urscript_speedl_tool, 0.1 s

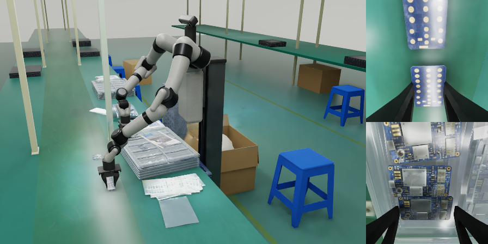R -336 770 1861, 0 100 0, 43 0 -90, 65. L -345 835 1411, 0 100 -1, 94 0 33, 33. Base. Camera 853, 0 34 94, 100 0 0

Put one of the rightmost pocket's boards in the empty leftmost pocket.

speedl(in_tool([0.000, 0.000, 0.000, 0.00, 0.00, 0.00]), a=5) # right
rq_move(73) # right
speedl(in_tool([0.000, 0.000, 0.000, 0.00, 0.00, 0.00]), a=5) # left
rq_move(170) # left
set_base([0.000, 0.000, 0.00])
